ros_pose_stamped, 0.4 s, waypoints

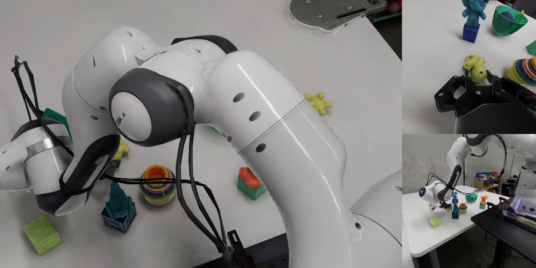R 558 246 22, 29 -66 -69, -84 -53 15, 56. Camera -180 300 1135, 53 -21 -82, -37 -93 0
pose: {position: {x: 0.5579, y: 0.2463, z: 0.0221}, orientation: {x: 0.818, y: -0.418, z: 0.307, w: 0.249}}
gripper: {position: 0.0555}

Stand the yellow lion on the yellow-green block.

pose: {position: {x: 0.5593, y: 0.2484, z: 0.0247}, orientation: {x: 0.818, y: -0.418, z: 0.308, w: 0.247}}
gripper: {position: 0.0104}
